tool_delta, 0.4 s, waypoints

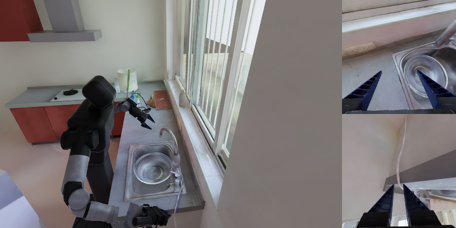R -15 1027 564, 57 74 37, -69 17 71, 27. L -164 851 1244, 78 60 -14, -18 1 -98, 103. Camera 1048, 0 51 86, 100 0 0

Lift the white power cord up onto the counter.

R502499530500500500499
